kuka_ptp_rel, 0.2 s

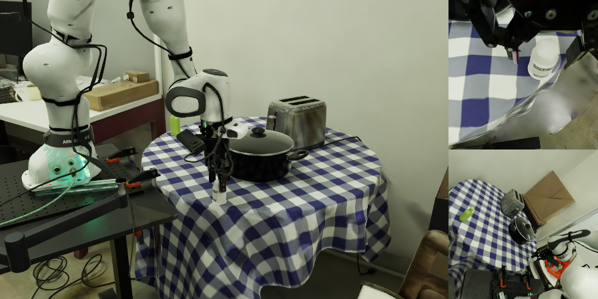R joints -38 20 0 -149 -3 171 -28, 343 -258 53, 0 0 -100, -12 -99 0, 70. Camera -207 -1185 609, 49 79 -38, 85 -53 0

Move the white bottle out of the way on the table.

PTP_REL {A1 -0.26, A2 0.07, A3 0.21, A4 0.12, A5 0.10, A6 -0.18, A7 -0.21}
GRIP(30.2)
